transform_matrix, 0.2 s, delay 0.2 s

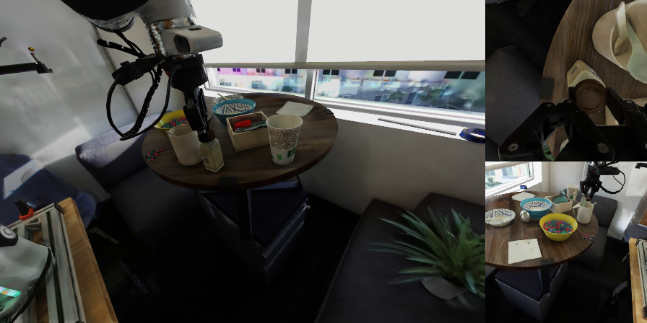R 476 -178 110, 1 0 -100, 66 76 0, 44. Camera 278 -525 301, 53 59 -60, 68 -72 -11
matrix: -0.755 0.655 0.007 0.476 0.655 0.755 0.000 -0.178 -0.005 0.004 -1.000 0.110; gripper: 0.044

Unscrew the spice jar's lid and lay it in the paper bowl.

matrix: -0.973 -0.230 -0.001 0.473 -0.230 0.973 -0.001 -0.177 0.001 -0.001 -1.000 0.107; gripper: 0.003
